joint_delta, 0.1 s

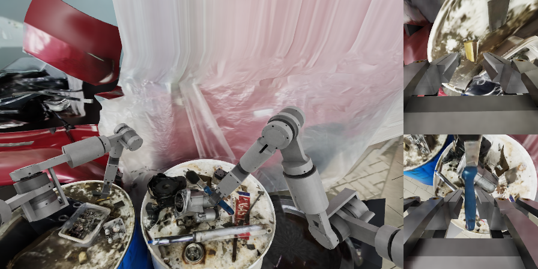R joints 148 -97 -100 -96 24 124 1, 508 -38 241, 25 31 -92, 77 -64 -1, 24. L joints 26 77 -32 -40 -46 100 37, 670 457 64, -11 41 -90, -97 -26 0, 46. Torso joints 59. Base. Camera 102 2 786, 82 1 -58, 1 -100 -1

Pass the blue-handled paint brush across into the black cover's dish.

R503494497494497506502476 L500500500500500500500501 B500500501
